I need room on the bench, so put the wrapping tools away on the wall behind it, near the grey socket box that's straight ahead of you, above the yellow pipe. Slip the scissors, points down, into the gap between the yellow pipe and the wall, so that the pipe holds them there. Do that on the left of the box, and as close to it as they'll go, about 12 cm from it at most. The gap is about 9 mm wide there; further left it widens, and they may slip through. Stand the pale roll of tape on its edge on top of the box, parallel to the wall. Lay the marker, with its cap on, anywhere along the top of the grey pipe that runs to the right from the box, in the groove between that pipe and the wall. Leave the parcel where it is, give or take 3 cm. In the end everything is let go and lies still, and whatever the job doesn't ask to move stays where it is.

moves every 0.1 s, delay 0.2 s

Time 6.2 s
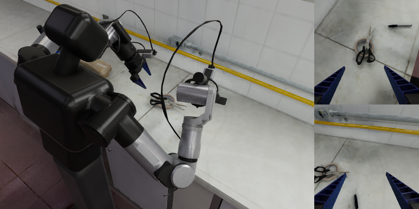C544 R557690456530559575592501462104e519691364 L492700491557582488481500402103e393650518

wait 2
L504513499
L508527497
L509540495499499502500
L511543496
L510538497
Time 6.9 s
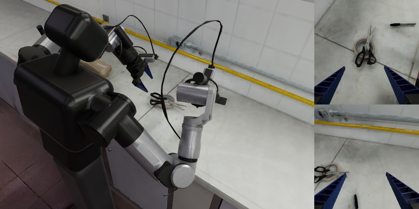C544 R557690456530559575592501462104e519691364 L496709490557581489481500402103e396654517

L507532498
L505524499
L504519499
L503513499
L502510499
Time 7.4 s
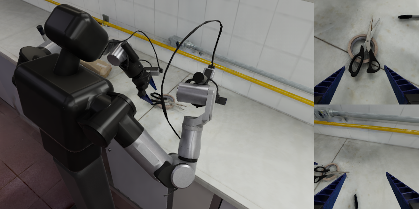C544 R557690456530559575592501462104e519691364 L500724489556582489481500402103e400662515

L501506500500500500460
L500503500500500500460
L499501500500500500460
L499501500500500500460
L500501500500500501460
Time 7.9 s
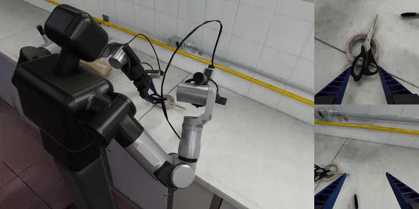C544 R557690456530559575592501462104e519691364 L501726488557582489481500402066e400664514

L500501501500500501460
L499501501500500500460
hold
hold
hold
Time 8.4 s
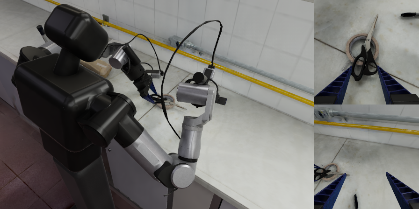C544 R557690456530559575592501462104e519691364 L501726488557582489481500402066e400663514

hold
L495487495498498500490
L490474491495495499490
L491458491491492495490
L489451493488489493490
L493454507482483490490
L498460519477479489490
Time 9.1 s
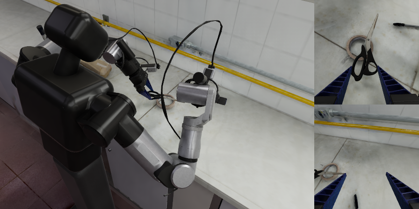C544 R557690456530559575592501462104e519691364 L495713486561578486494487401066e392661516

L500467528475476489490
L503469530476476488490
L502472532476477489490
L502471532475477489490
L502471534475476489490
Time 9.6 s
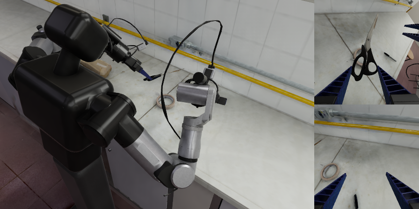C544 R557690456530559575592501462104e519691364 L495696499581557486527443422066e375662517

L502471533476476488490
L502471533477477488490
L502472531476477489490
L503473533476477489490
L503473531477478488490
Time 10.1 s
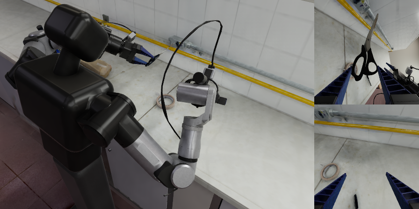C544 R557690456530559575592501462104e519691364 L496683517593537505537411475066e367667514

L502475533476477489490
L503475533476477489490
L504475534476477488490
L503477534476477488490
L503479536476476489490
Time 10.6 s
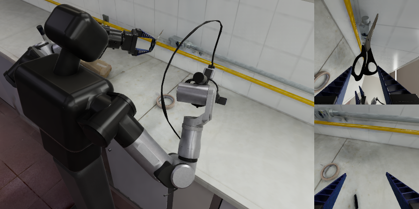C544 R557690456530559575592501462104e519691364 L497671535591527531517407531066e373678510

L504477536476477489490
L505477535476477488490
L505479537477476488490
L506480536476477489490
L505481536476477489490
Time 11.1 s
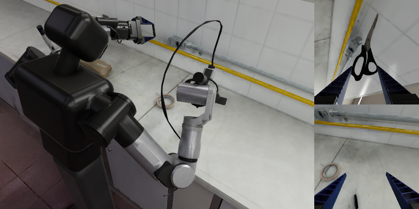C544 R557690456530559575592501462104e519691364 L499663554576532557477432569066e393682507

L505480537476477489490
L506482537476477489490
L505482536477477489490
L505484533477479490490
L504486527481483492490
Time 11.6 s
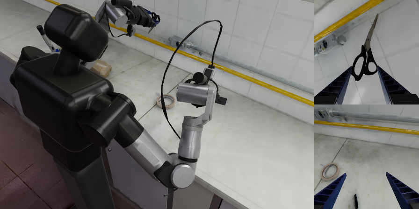C544 R557690456530559575592501462104e519691364 L501656574555548568435474571066e414669506

L504489520486487494490
L503493510493493497490
L502495502
L501497500
L501497500
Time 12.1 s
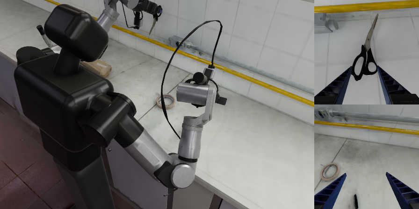C544 R557690456530559575592501462104e519691364 L502653582546559567420494560066e424652504

L501497500
L501497500
L501498500
hold
hold
